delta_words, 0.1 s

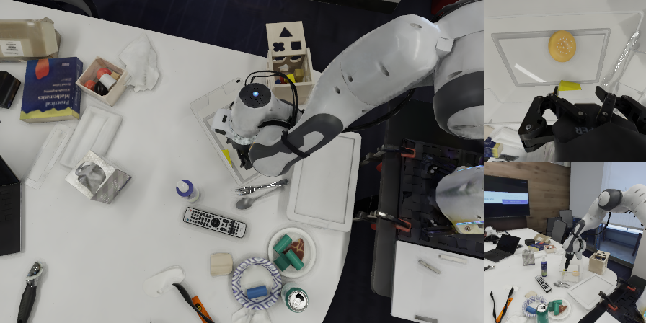R -21 920 278, -14 99 -9, 48 -1 -88, 88. Camera 992, 0 96 26, 100 0 0

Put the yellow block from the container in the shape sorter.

R left 17 down 34 away 4 tipleft 1
